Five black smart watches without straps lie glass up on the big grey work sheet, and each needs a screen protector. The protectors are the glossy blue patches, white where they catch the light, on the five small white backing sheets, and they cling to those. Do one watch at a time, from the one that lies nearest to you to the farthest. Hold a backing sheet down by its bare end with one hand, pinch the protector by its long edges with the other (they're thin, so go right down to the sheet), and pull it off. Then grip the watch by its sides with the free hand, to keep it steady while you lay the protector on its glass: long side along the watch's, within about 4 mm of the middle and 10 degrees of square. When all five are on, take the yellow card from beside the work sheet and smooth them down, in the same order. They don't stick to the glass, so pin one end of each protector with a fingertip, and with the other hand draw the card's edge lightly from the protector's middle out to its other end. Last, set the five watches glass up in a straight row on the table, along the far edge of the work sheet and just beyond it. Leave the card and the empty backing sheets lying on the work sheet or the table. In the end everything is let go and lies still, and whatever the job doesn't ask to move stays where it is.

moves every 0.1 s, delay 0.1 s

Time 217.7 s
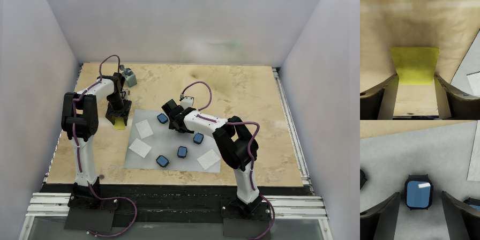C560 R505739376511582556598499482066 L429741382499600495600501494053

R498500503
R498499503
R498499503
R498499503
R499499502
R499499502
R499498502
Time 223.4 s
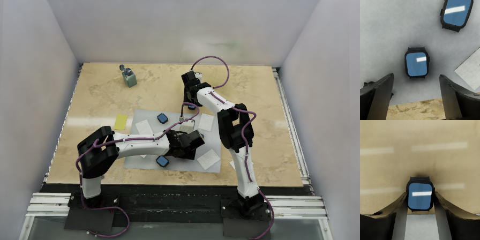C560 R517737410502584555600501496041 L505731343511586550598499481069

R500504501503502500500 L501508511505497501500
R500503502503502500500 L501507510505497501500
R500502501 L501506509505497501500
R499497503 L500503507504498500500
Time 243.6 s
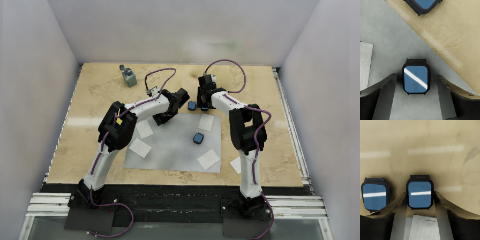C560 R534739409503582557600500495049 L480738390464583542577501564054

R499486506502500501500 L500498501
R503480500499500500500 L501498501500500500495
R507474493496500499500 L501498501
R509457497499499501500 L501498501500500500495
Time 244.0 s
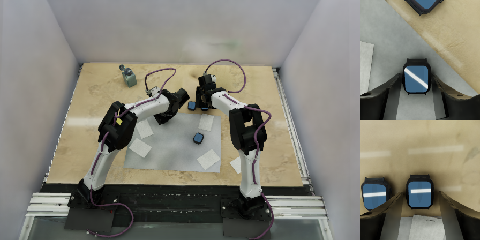C560 R534739408503582557600500495057 L480738390464583542577501564044

R511442501502499502500
R516443498505502503509 L500499500500500500493
R524447494508506503509 L500500500500500500494
R524459480506509502507 L502495502501500499495
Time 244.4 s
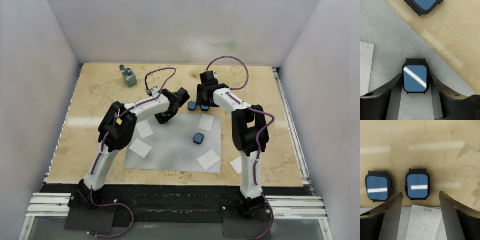C560 R535732407502583555600501495062 L480738390464583542577501564040

R521474466503512500500 L504490505502500498495
R511482461501513500500 L499481499499500500505
R507484459501514500500 L493473492497500503500
R501482458502514500500 L495461497498504501500
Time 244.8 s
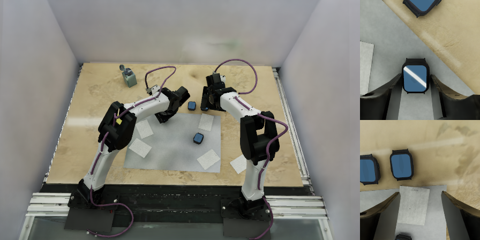C560 R540728397506584554599502487066 L481735390464583542577501564040

R499481456501514499500 L501452505500508499500
R500481457501515499500 L510458520503519495500
R502483456501516499500 L517465529504529493500
R503486454500517499500 L515478536502541494500
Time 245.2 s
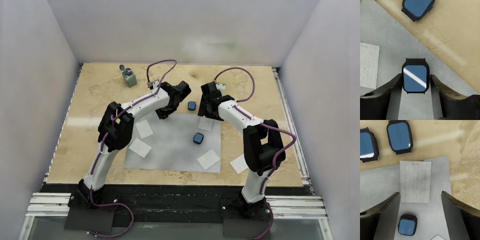C560 R537726385510584554598502478066 L482728392466583544582503557040

R504487453500518498500 L513485543502549495500
R497486456500517498500 L509491547502551496500
R492486457500516498500 L509492549503551495500
R483489468502513498500 L510490546505541494500
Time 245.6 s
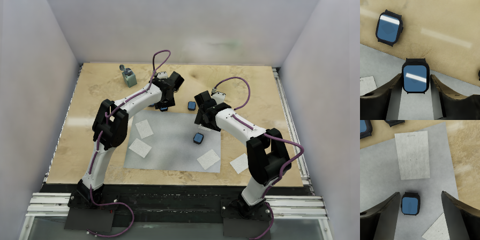C560 R533724372515584552595503468066 L482727403485585551597503523040

R479493477503510498500 L512494542506533494500
R484504487504508498500 L514506529505522495500
R490513495504507497500 L516518518504515496500
R501520499503507496500 L514524507503508497500
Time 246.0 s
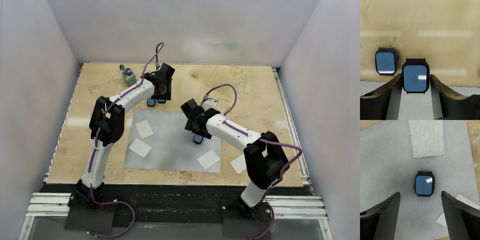C560 R523724365515584553593506465066 L480727413500584554600501498040

R506525499502506495500 L511526503503504497500
R509519499502505495500 L508525500502502498500
R508513500502504495500 L508521500502502498500
R507507502503504496500 L509515501502502498500
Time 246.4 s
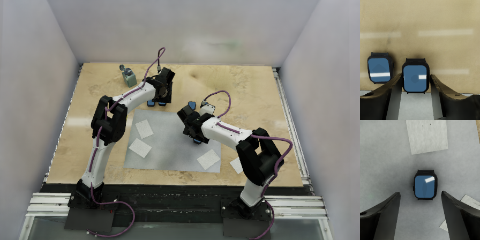C560 R522732363518584551592504462066 L480734413500584554600502496040

R508504502502503496500 L509511501502502497500
R509503501502503495500 L508509502502502497500
R509502500502503495500 L507509501502502497500
R509502500501503495500 L506509501501502497500
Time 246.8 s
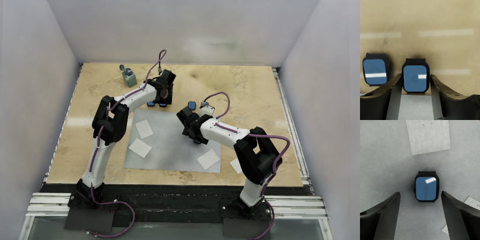C560 R522734363518584552592504461066 L481736413500584554600502495040

R509501499501503495500 L506508500501502497500
R510500500501503495500 L507507501501502497500
R510499500501503496500 L507506501501502497500
R509498500501502496500 L507506501501502497500
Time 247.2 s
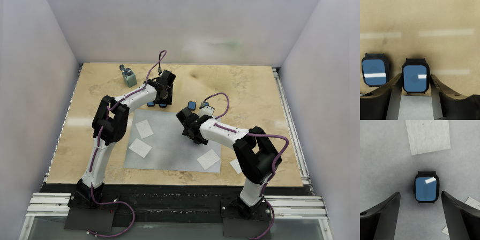C560 R522734363519583552592503461066 L481736413500584554600502495040

R509499500501502496500 L506506500501502498500
R507499499500501497500 L506504500
R506500498 L505502500
R504500497 L504500500
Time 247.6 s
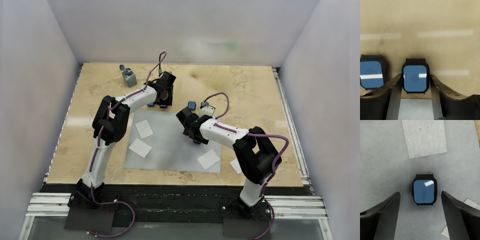C560 R523734364521582553592502460066 L482738413502583555600502495040

R503500497 L502499500
R502500498
hold
hold
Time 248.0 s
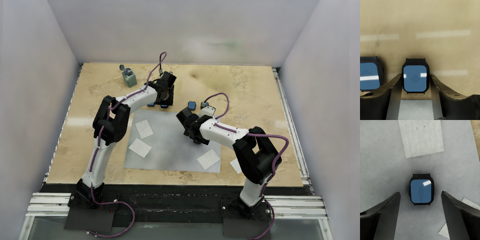C560 R524734363523582552591500460066 L483738413503583555600500494040

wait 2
R498502502501500501500
R498506503 L499500500
R498510502 L499501500
R498512503
R497512503501500501500 L499501500
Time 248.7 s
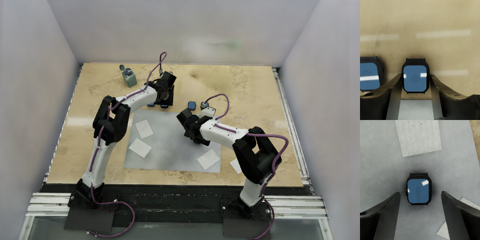C560 R525735362523583551591499460066 L483738413503583555600500494040

R497510504 L499502500
R496507505
R496505505
R496505505
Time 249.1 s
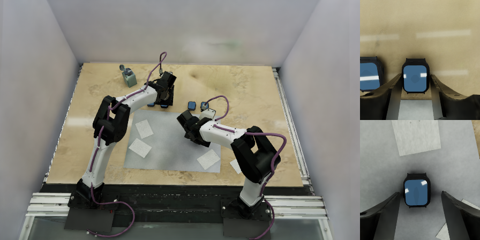C560 R525738362524583551591499460066 L483738413503583555600500494040

R495504505
R496504505
R496504505
R496503505
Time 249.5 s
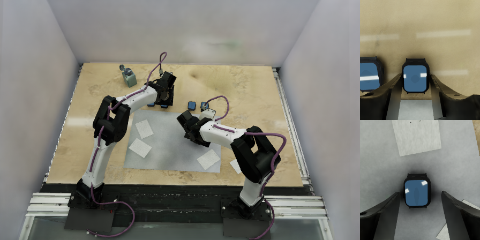C560 R525738362523583551591499460066 L483738413503583555600500494040

R496503504
R497501503
R498500502
hold
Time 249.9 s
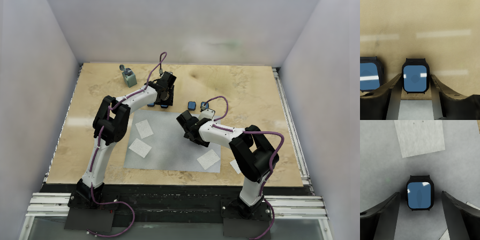C560 R524739363523582552591500460066 L483738413503583555600500494040

hold
hold
hold
R500500499500500499482 L500500500500500500516
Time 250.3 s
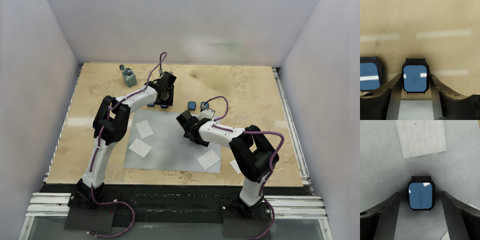C560 R524739363523582552591501460066 L483738413503583555600500494040

R500499499500500499482 L500500500500500500516
R500499500500500499484 L501493502501500499514
L502486505502499498500
L499478498500500500500
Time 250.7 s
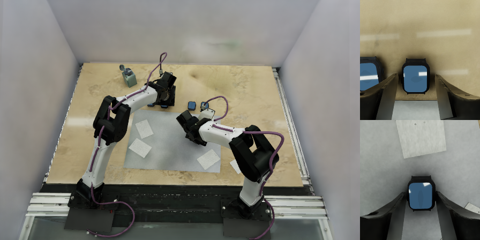C560 R524739363523582552591501460047 L483739413503584555600501494055

L495472492497500502500
R501498500500501500495 L497454497500500500500
R501498500500501500495 L500436504504500497500
R501498500500500500492 L499438506506501496500
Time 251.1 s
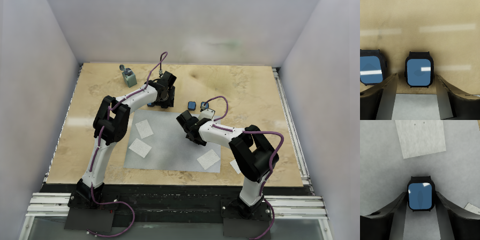C560 R524739363523582552591500459043 L481738411501586551600503494056

R499498500500500501494 L496445502506502495500
R497492503501500502495 L491451497506502495500
R494486506502500503495 L487456494506502494500
R500480499499500500506 L481463490505501495500
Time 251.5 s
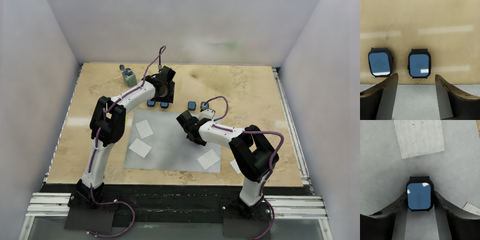C560 R524739363524582552591499459041 L481729410502585553600502492056

R505475491496500497500 L480464490505501495500
R503462495498499499500 L481464490505501495500
R500449502501498502500 L482463490506502495500
R491455514503495504500 L482464490506502495500
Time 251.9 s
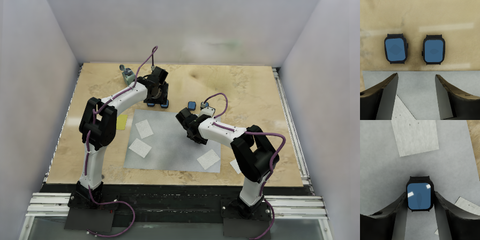C560 R525734362526583549591495459041 L473726405503586551600502492056

R485468521502492505500 L481465489506502496500
R482486529500488503500 L481466489506501496500
R480497535498486502500 L481467489505501496500
R476503541497485502500 L481468488505501496500
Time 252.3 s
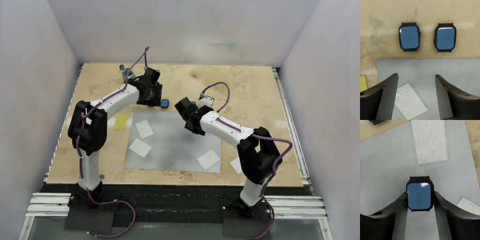C560 R521724370521581554593501463041 L467722400503585552600501491056

R473503544498484502500 L480469488505502496500
R472500545499484503500 L479471486504502496500
R473498544499483503500 L479472485504502497500
R474498543498483503500 L479473484503502497500
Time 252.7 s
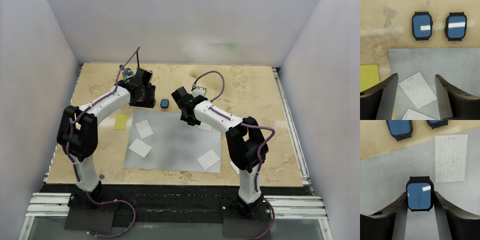C560 R515726382517583553596498473041 L460718395504585552600501491056

R475499543498483503500 L479475481502502498500
R475501541497483502500 L479476480502502498500
R476502538496483501500 L478477480502502498500
R477501537497484501500 L479477481502501498500
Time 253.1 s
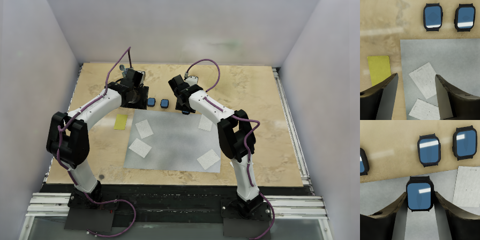C560 R509726396509583555599500484041 L453714391505585552600500491056

R478500537498485502500 L479477483502501497500
R481501533500488503500 L485480490505500497500
R482502531502491504500 L489485496507500496500
R486513518502495503500 L496499499506498498500
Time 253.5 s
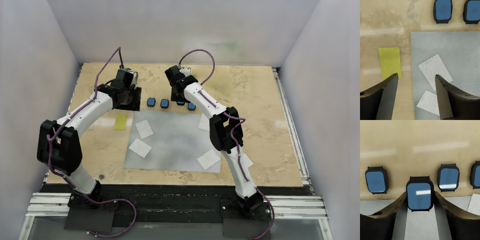C560 R502727409504583556600501492041 L447711387505585553600500491056

R488521509502497502500 L500509503505497498500
R490525501501498501500 L502513503504497499500
R491526501 L501514502504497499500
R492521502502499501500 L501511502503497499500
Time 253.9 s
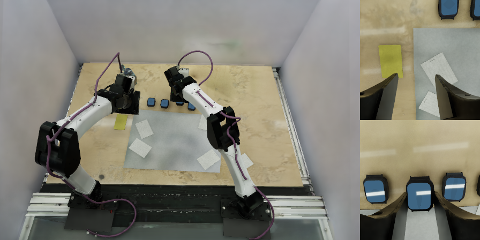C560 R502733411504583555600500493041 L446716385504584554600500492056

R492517503 L502510502503498499500
R491510504503499502500 L503505503503498499500
R491507504503499502500 L504502503503498499500
R492506504503499502500 L504500503503498499500
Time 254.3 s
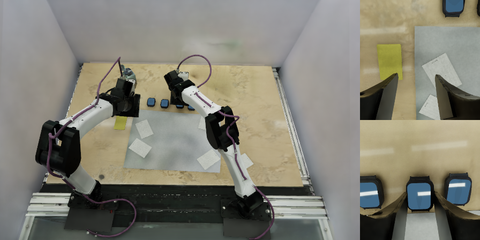C560 R502737410505584555600499493041 L445720385503584554600501493056

R492506504502499502500 L503499502502498499500
R492506503502499502500 L502499502
R493505503 L502499501
R492503503502499502500 L502498501
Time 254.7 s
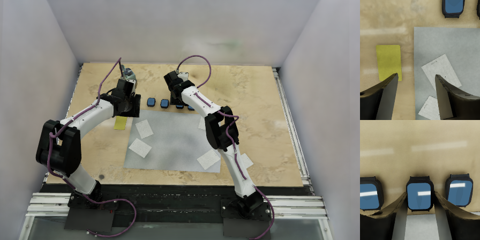C560 R502738410505584555600498493041 L446720385502584554600501494056

R492502503503499502500 L502497501
R492502504503499502500 L502497501
R493502503502499502500 L501498501
R495501502 L501498501
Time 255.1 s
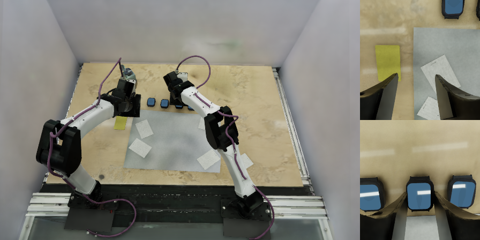C560 R501739411504583556600499494041 L446720385502584555600501495056

R498501501 L500498500
L500498500
L500498500
L500498500
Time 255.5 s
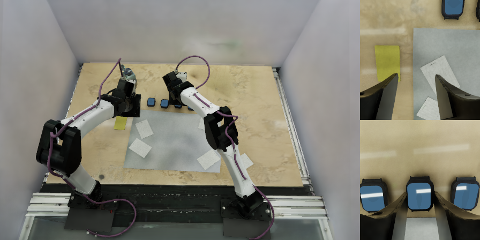C560 R500739411503582557600500494041 L446721385502584555600500495056

L500497500
L500497500
L500497500
L500497500
L500498500
L500498500
L500498500
L500498500
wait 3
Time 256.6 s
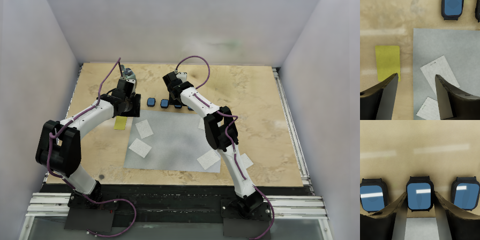C560 R500739411503582557600500494041 L446720385502583555600500495056

hold
R500502500
R500503500
R500504500
R500504500
R500502500
hold
R500501501501500500517
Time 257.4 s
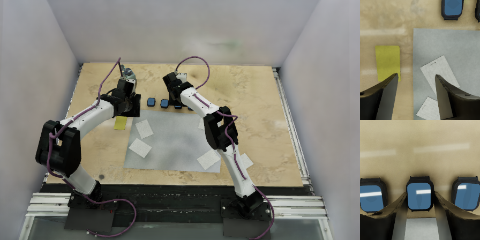C560 R500740411503583556600500494041 L446720385502583555600500495056

R500500501501500500517
R499494503502500501514
R497486506503500502500
R502478498500500500500
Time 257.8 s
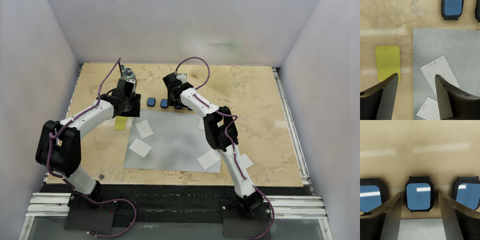C560 R500741411503583556600500494057 L446720385502583555600500495056

R505470492497500498500
R504452497500500500500
R501435506504500503500
R505441506507498505500
R508451500507496505500
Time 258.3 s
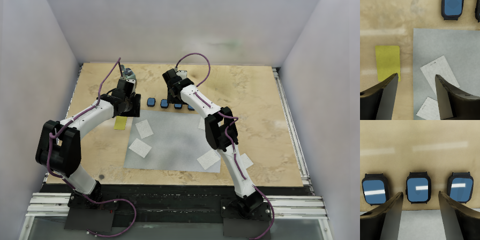C560 R500733411503583555600500494057 L446720385502583555600500495056

R524461487504496503500
R534461484504496502500
R540456483506496503500
R541453483507496503500
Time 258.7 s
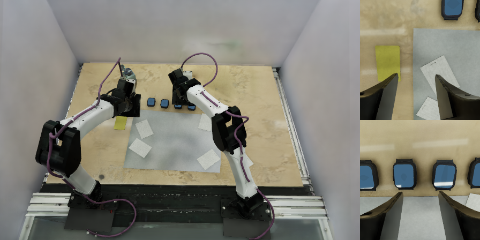C560 R508730404503585552600500496057 L446720385502583555600500495056

R540453483508495503500
R539456482508495503500
R539461480507495502500
R540464479506495502500
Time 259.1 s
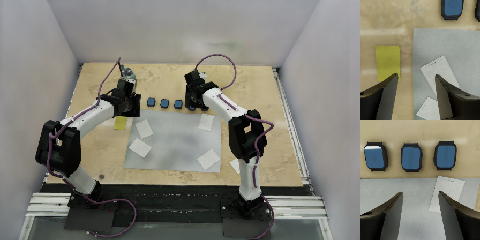C560 R522723396501585553600501496057 L446720385502583555600500495056

R540465479506494501500
R540466478506494501500
R541468476504494501500
R541470474503494500500
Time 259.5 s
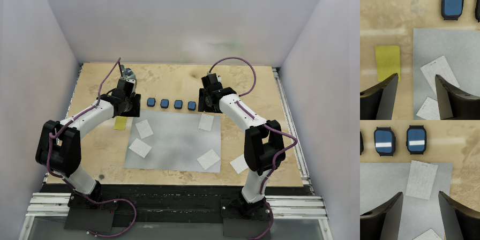C560 R536717387500584554600502497057 L446720385502583555600500495056

R536473480504496500500
R532477483505497500500
R521488491506498499500
R514496498507499499500
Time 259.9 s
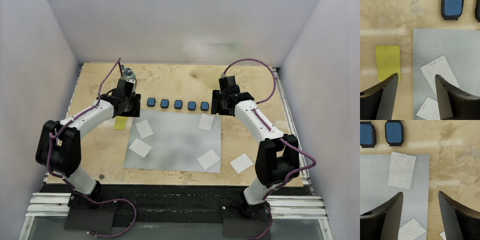C560 R548712382500583556600503496057 L446720385502583555600500495056

R504508502505500498500
R499515504504500499500
R499513504504500499500
R500513503503501498500
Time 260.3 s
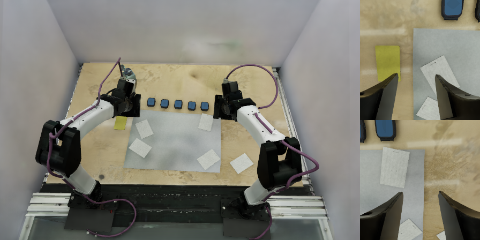C560 R550717379500583556600502496057 L446720385502583555600500495056

R500509504502501498500
R500505505502501498500
R500502505503501498500
R500501503503501498500
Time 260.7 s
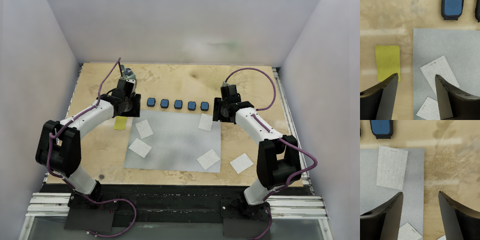C560 R550721379501583555600502496057 L446720385502583555600500495056

R500500503
R500498503
R501497504
R501497504
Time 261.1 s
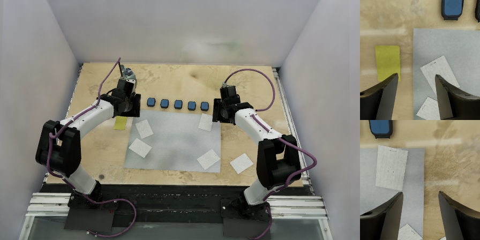C560 R550722379501583556600501496057 L446720385502583555600500495056

R501497503
R501497503
R501497503
R500498502
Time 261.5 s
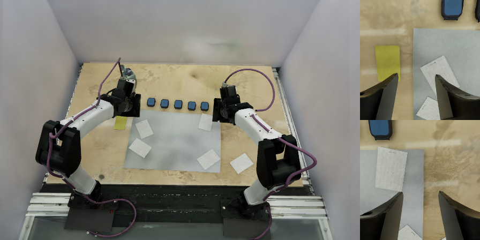C560 R550721379502582557600501495057 L446720385502583555600500495056

R500498501
hold
hold
hold
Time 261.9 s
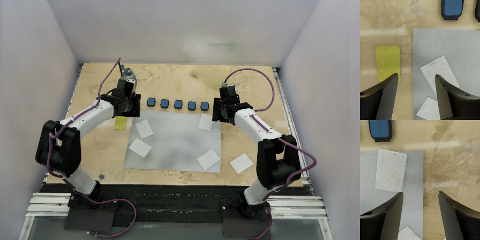C560 R550721380503582557600500495057 L446720385502583555600500495056

hold
hold
hold
hold
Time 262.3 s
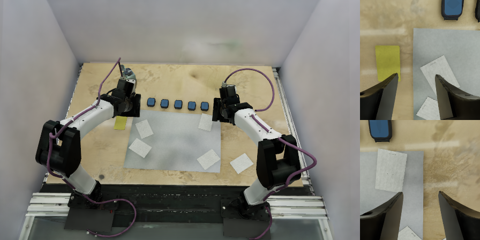C560 R550721380503582557600500495057 L446720385502583555600500495056

hold
hold
hold
hold
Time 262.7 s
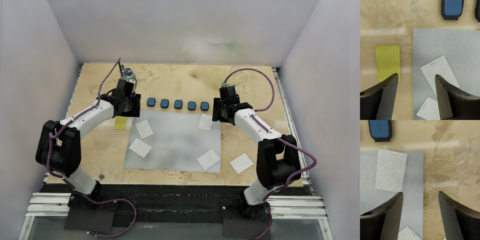C560 R550721380503582557600500495057 L446720385502583555600500495056

hold
hold
hold
